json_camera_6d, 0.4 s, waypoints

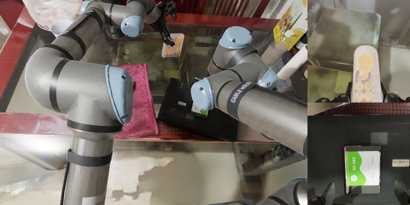R 208 -20 795, -5 50 86, -96 -27 10, 87. L 84 -295 937, 51 36 78, 15 86 -49, 39. Camera 762, 6 -50 -86
{"right": {"position": [0.208, -0.020, 0.795], "rotation": [-0.286, 0.820, -0.495, -0.957, -0.273, 0.099], "gripper": 0.087}, "left": {"position": [0.084, -0.295, 0.937], "rotation": [0.845, -0.372, -0.383, 0.155, 0.857, -0.491], "gripper": 0.039}}

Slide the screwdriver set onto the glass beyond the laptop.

{"right": {"position": [0.208, -0.020, 0.795], "rotation": [-0.286, 0.821, -0.495, -0.957, -0.274, 0.099], "gripper": 0.088}, "left": {"position": [0.113, -0.298, 0.941], "rotation": [0.846, -0.368, -0.386, 0.148, 0.858, -0.492], "gripper": 0.000}}
